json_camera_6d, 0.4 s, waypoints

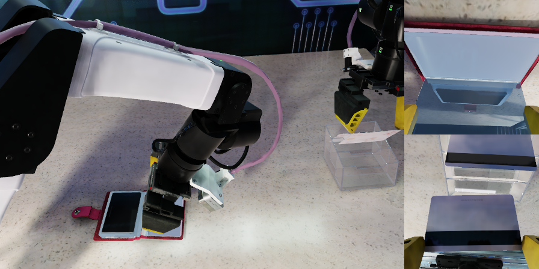R 288 -15 553, 0 86 51, 99 -7 11, 84. L -84 106 562, -49 64 59, 1 68 -73, 92. Camera 495, -4 -75 -66
{"right": {"position": [0.288, -0.015, 0.553], "rotation": [-0.129, -0.503, 0.855, 0.992, -0.066, 0.111], "gripper": 0.084}, "left": {"position": [-0.084, 0.106, 0.562], "rotation": [0.871, 0.357, 0.337, 0.006, 0.679, -0.734], "gripper": 0.092}}

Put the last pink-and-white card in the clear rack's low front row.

{"right": {"position": [0.296, -0.011, 0.551], "rotation": [-0.102, -0.444, 0.890, 0.993, -0.093, 0.068], "gripper": 0.081}, "left": {"position": [-0.093, 0.097, 0.554], "rotation": [0.824, 0.422, 0.378, -0.021, 0.690, -0.724], "gripper": 0.089}}
